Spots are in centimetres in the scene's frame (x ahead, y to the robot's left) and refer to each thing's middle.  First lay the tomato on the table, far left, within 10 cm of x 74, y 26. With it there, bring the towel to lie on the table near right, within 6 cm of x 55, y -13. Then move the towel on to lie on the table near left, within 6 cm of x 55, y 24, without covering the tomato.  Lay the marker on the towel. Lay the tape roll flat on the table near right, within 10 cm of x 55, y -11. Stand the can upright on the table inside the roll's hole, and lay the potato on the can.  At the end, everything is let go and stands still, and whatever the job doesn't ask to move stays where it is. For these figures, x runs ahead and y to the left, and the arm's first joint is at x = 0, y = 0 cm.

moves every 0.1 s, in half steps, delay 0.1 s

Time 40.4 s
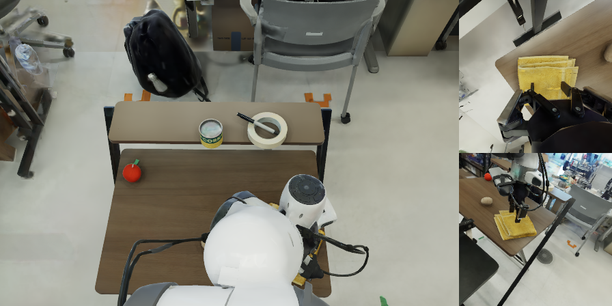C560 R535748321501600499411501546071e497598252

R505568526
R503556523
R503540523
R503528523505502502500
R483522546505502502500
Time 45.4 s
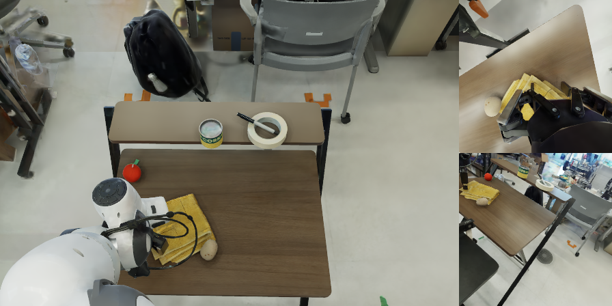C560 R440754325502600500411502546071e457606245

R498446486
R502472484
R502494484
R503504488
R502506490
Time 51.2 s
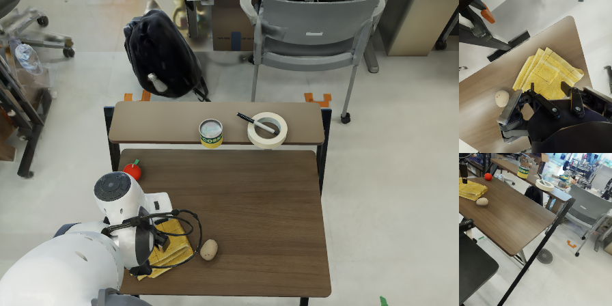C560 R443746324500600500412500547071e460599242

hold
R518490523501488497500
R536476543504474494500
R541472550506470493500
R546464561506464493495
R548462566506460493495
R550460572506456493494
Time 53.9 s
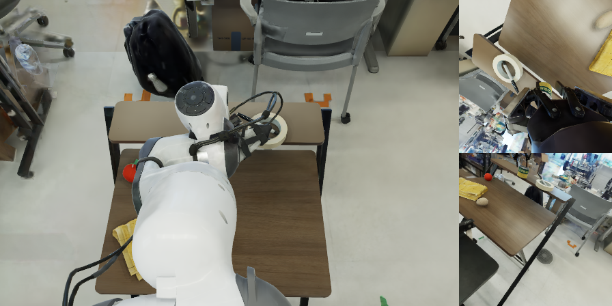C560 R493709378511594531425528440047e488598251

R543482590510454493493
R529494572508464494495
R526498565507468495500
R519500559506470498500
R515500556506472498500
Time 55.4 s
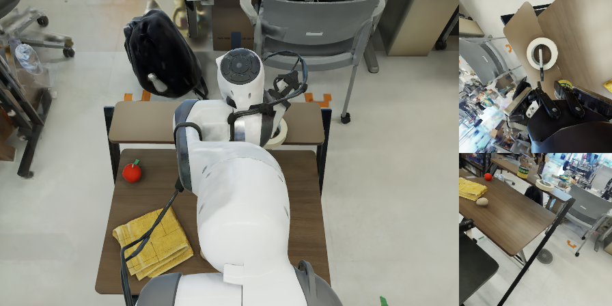C560 R507698396505591541455539419040e500606257

R501518522503492503500
R497518519503494503500
R497516519503494503500
R497516519503494503500
R499514518503496503500
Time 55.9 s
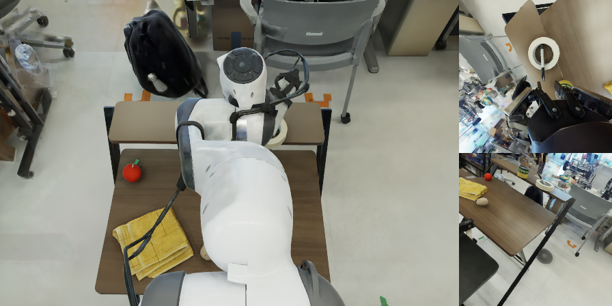C560 R507699397504591541457539419040e501607257

R502510514
R500504511
R499500507
R495496504
R496496500
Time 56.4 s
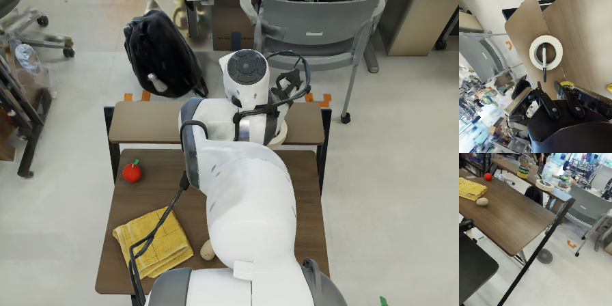C560 R508701399503591542458539418040e502610258

R497498497
R498500496
R498500494
R498500494
R499500494
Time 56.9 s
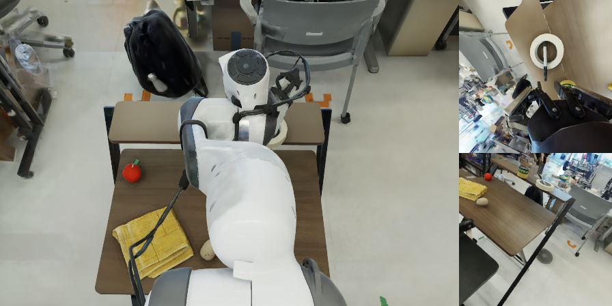C560 R507700400503590543457540419040e502610259

R499500494
R499500494
R499500494
R500498496
R500498496
R500496496
R500496496
R501524506
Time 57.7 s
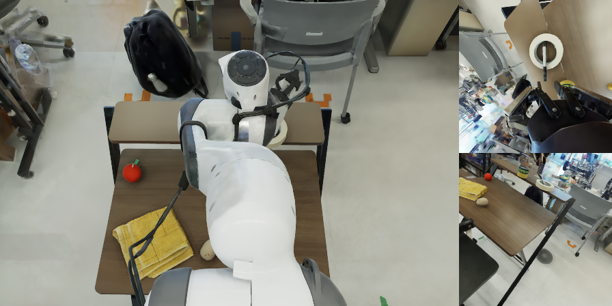C560 R507701399502590543457539419040e502610259

R500554515
R500562520
R500574530
R502574540
R503568549
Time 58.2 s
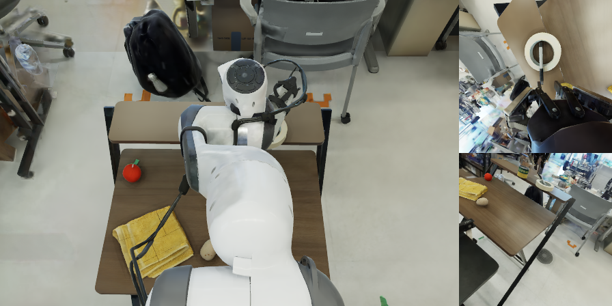C560 R506708399502591541457538418040e502613260

R505562552
R506550550
R508540544
R509526535
R507516527
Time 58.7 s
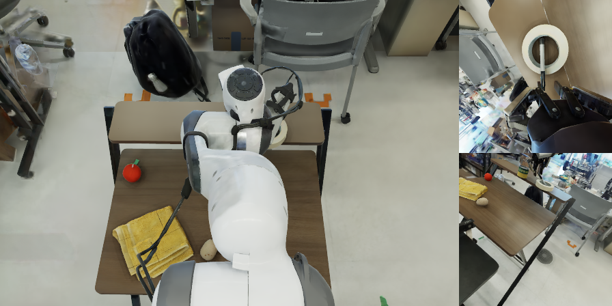C560 R506717403502591542457538418040e501623264

R507510521499500498461
R505508517499500498461
R506510515499500498463
R505512511497500499473
R505510511499500498482
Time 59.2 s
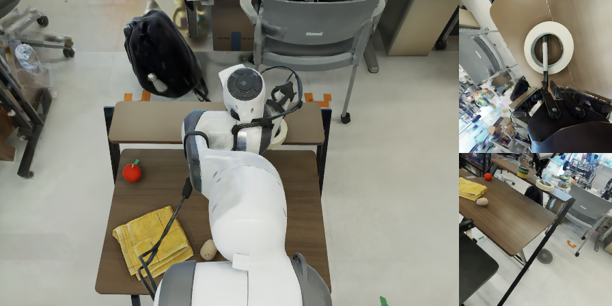C560 R506717405502590543457539418016e501625264

R504506509499500498488
R505504507499500498489
R504504505500500500489
R503502503
hold
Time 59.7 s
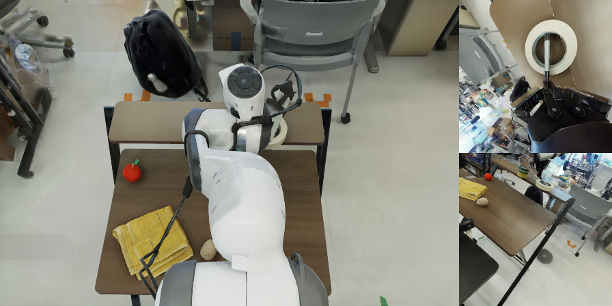C560 R507718406502591542458539418012e501628265

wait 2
R499480498
R497458497
R496434486
R497410477
R498396464
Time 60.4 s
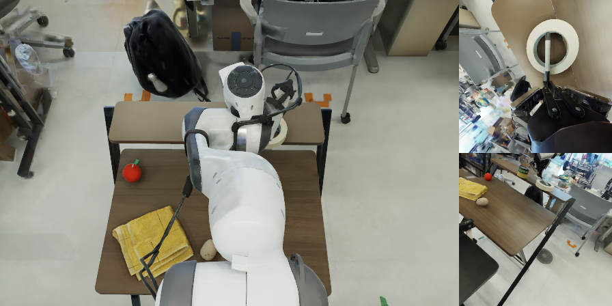C560 R507716407502590543458540419012e501627265

R498392449
R499412446
R499432446
R496456454
R494470461
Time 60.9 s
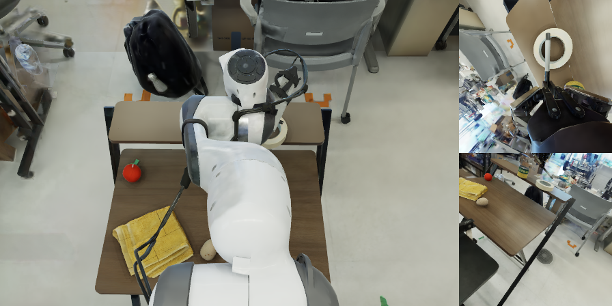C560 R507704404503590544458541419012e501617262

R493478468
R493478475
R492476477
R493472479
R494474481
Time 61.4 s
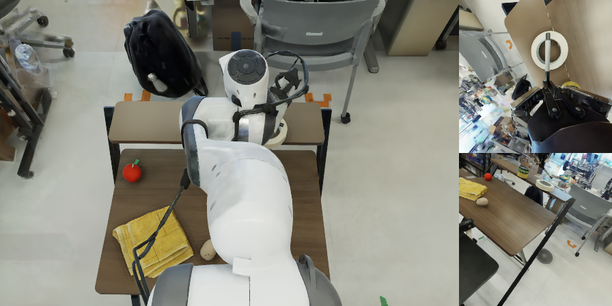C560 R507703402503591542458540418012e502615261

R493482483
R494496485
R496508491
R498512496
R502510504
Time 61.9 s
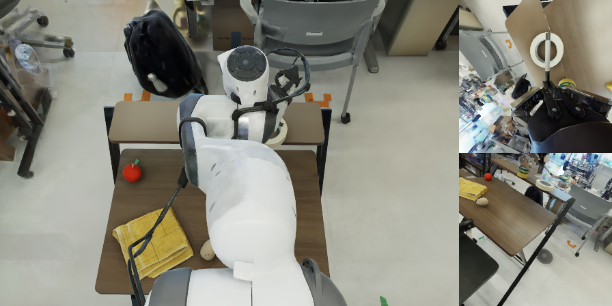C560 R506699399502591542458539418012e502610259

R503504507
R502500510
R502498510
R500500511
R501500508
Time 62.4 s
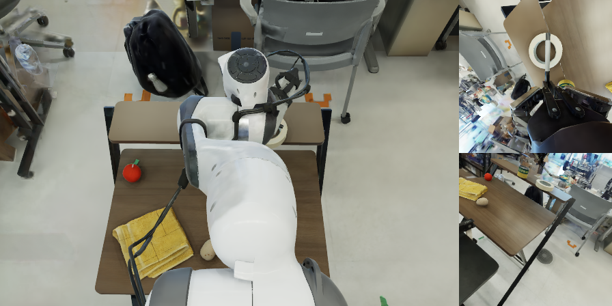C560 R507700399502591542458538418012e502610258

R501502508
R501502508
R501502506
R501502506
R501502506
R500502504
hold
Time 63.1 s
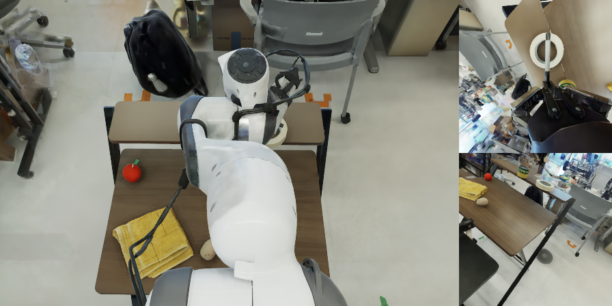C560 R507700400502591542458539418012e502610259

hold
hold
hold
hold
R478500479495504498490
R456502458490506498490
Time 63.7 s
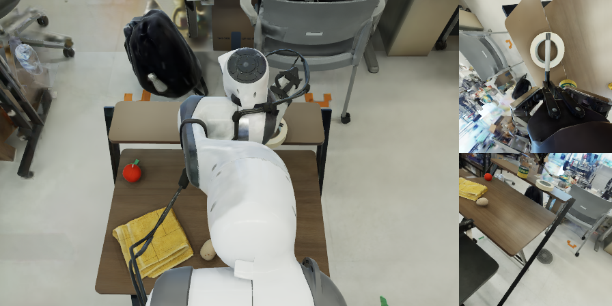C560 R507700400502591542457539418012e501611259

R447502449488506497490
R437504429483508496490
R440502415481510495490
R445502406480510493490
R446506399477510492490
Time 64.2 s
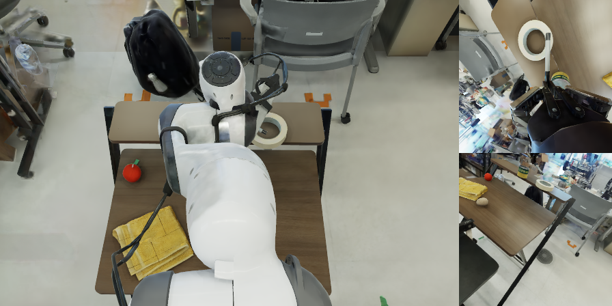C560 R495703396503592539454536418012e497608258

R449510396477512492490
R451512397477512492490
R454518398477512492490
R455522400477512492490
R459522404480512493490
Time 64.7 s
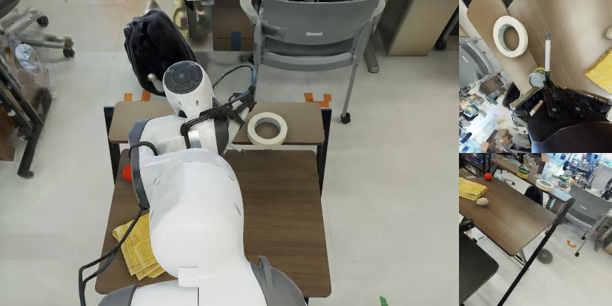C560 R481707384506596529451528418012e490603255

R458526407480512493490
R458530407479512492490
R460530411479512492490
R460530411479512492490
R459530413480512493490
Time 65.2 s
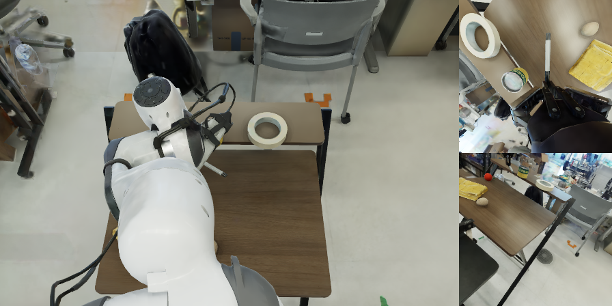C560 R470716372509598518446520418012e484602253

R461530419482510493490
R461534419482510493490
R459536420482510493490
R461538423482510493490
R457540425481512491490
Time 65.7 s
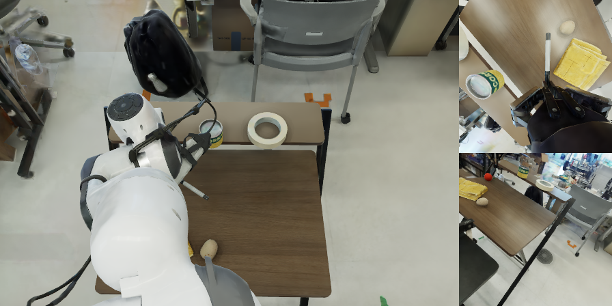C560 R458723360511599509442514420012e479602253

R455542426482512493490
R455540430482510493490
R452542429482510493490
R452542429480512493490
R451540432481512495490
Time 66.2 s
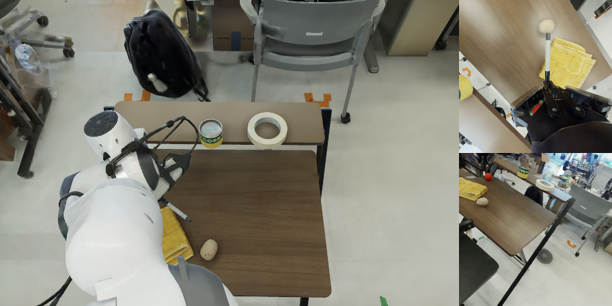C560 R448732348515599499438508422012e473605253

R446540434481512497490
R445540437480512498490
R460526452484510498490
R468532461487508499490
R476536469487508499490
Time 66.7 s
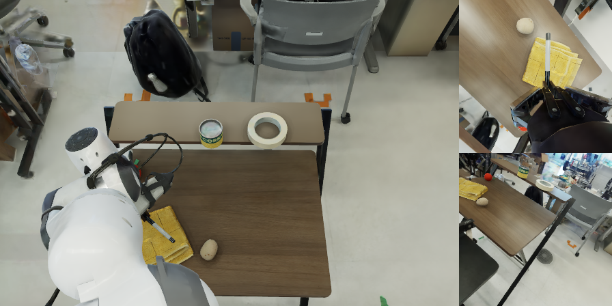C560 R439740339517598491434504425012e468609253

R480538469487508501490
R485528476489506500490
R490526482491506499490
R492520486494504501490
R493520488494504501490
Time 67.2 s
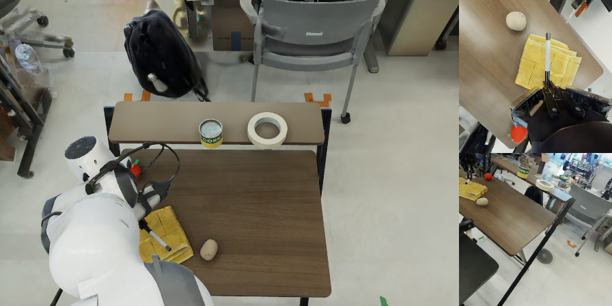C560 R437747336517598487433502426012e466614255

R493518490494504501490
R493518490494504501490
R492514491
R493514490
R494514492
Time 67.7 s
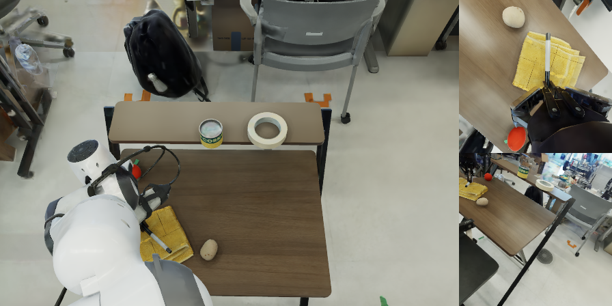C560 R437751335518597486433502426012e466617256

R494510492
R494506492
R494500492
R494498492496504502529
R494496492496504502529
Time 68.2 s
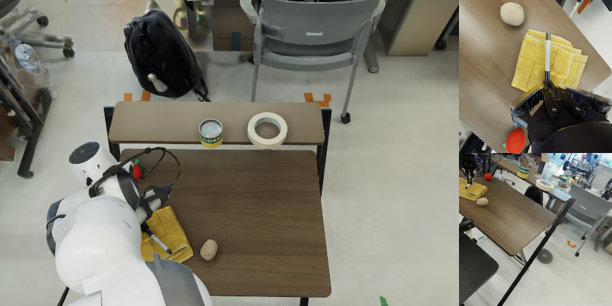C560 R436754335518597486433501426012e466619257

R496496491498502501528
R499496492498500501519
R504496494497500499511
R507496495
R507496497
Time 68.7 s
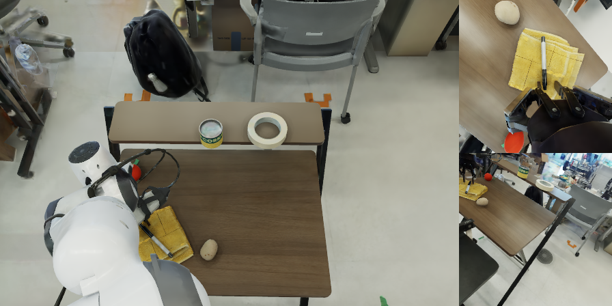C560 R435754335516598485431500427041e465619256

R506496498
R502496499
R502496499
R500496500
hold
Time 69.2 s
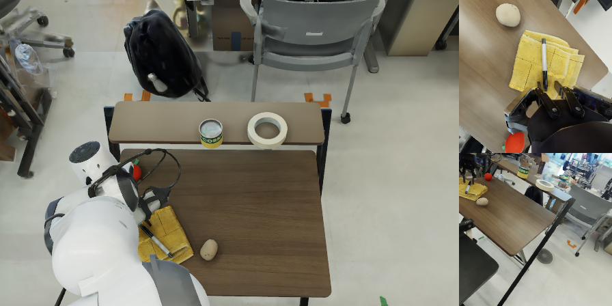C560 R436754334517597484431500427041e465619256

hold
hold
hold
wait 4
R495464504
R491428510
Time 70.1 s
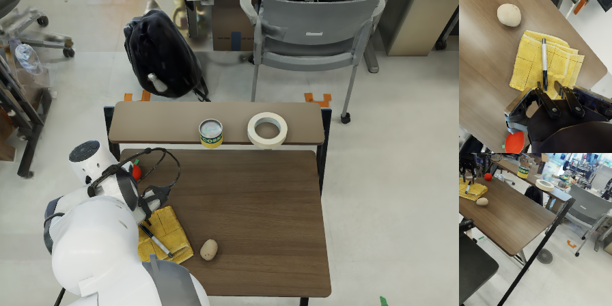C560 R436753335517597484432500427041e465618256

R507410521503504501500
R523406527508508503500
R551426533511514504500
R575450529511518506500
R585466527511522506500
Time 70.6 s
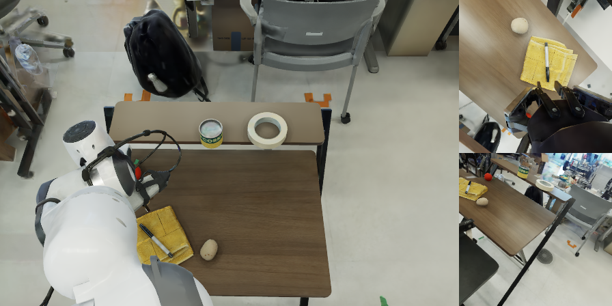C560 R438738340516598487429502430041e467611254

R588474528512522508500
R583476532515522509500
R577474532517522508500
R575472533517522510500
R575470533519522509500
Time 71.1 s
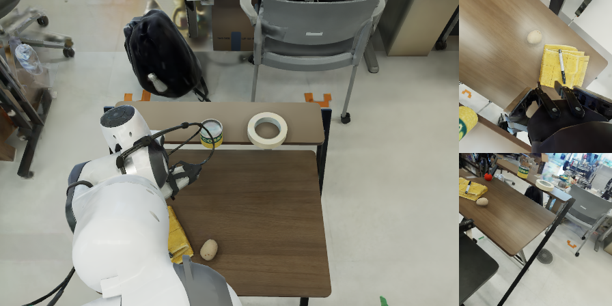C560 R455732347511599491420503440041e475605253

R572470532518522507500
R575468533518522507500
R574468536517522508500
R573470538517522508500
R573472543518522507500
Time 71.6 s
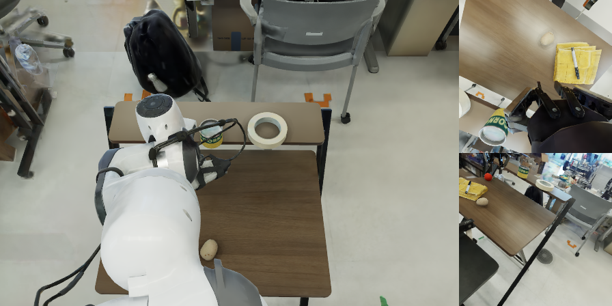C560 R470725353507600498413505451041e482601252

R572472547518522507500
R569474549518522507500
R569474553518524507500
R567474560518524507500
R565476566518524507500
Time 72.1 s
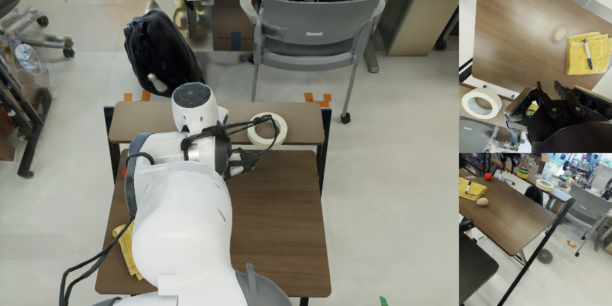C560 R485719361503600505407505463041e488599252

R566476572518524507500
R564480577520524507500
R563484582520524507500
R562490589519526505500
R562494593518526506500
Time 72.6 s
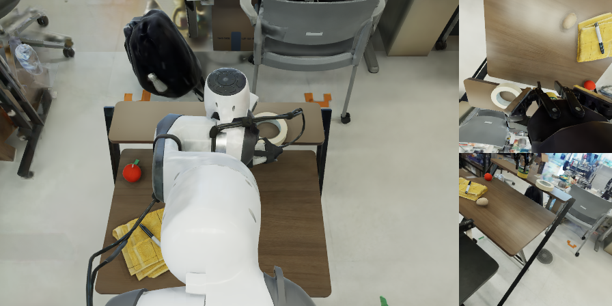C560 R498712370500599513403503475041e493599253

R558498595518526506500
R539506577515520504500
R534510570512518503500
R528510566512516503500
R528510564511516504500
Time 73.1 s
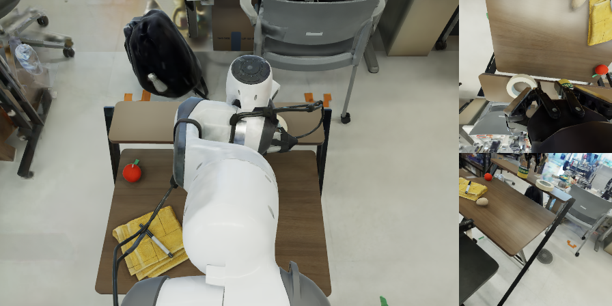C560 R507709381499598521401502486041e496604256

R527510558510514502500
R527510552508514503500
R523512543505512502500
R518512538505512502500
R517514534503510503500
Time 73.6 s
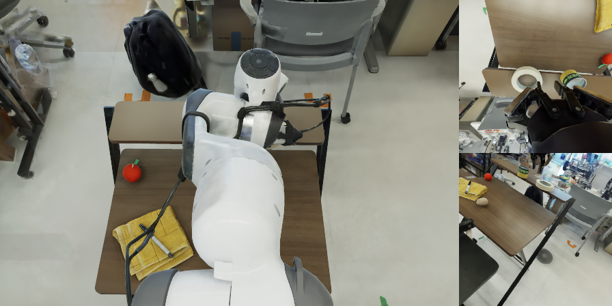C560 R510707388499597525400501491041e498609258

R515514530503510503500
R517514530503510503500
R515514526503510501500
R513516520501508502500
R509516516501508502500
